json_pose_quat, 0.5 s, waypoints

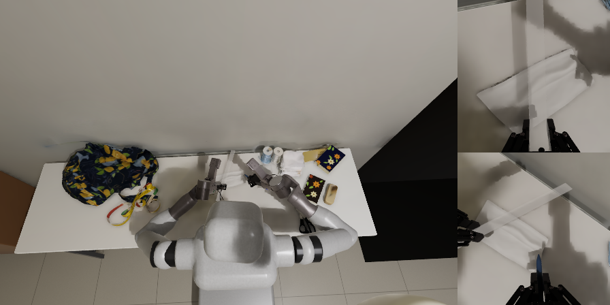R 400 -96 88, 48 45 -75, 69 -73 0, 7. L 382 53 41, 39 -33 -86, -31 -93 22, 23. Camera -98 1 1309, 47 1 -88, -3 -100 -2
{"right": {"position": [0.400, -0.096, 0.088], "rotation": [0.130, -0.868, -0.347, -0.329], "gripper": 0.007}, "left": {"position": [0.382, 0.053, 0.041], "rotation": [0.143, 0.955, -0.126, 0.225], "gripper": 0.023}}

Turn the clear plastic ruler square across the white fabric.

{"right": {"position": [0.400, -0.091, 0.087], "rotation": [0.213, -0.914, -0.192, -0.287], "gripper": 0.001}, "left": {"position": [0.367, 0.026, 0.037], "rotation": [0.142, 0.962, 0.053, 0.226], "gripper": 0.017}}
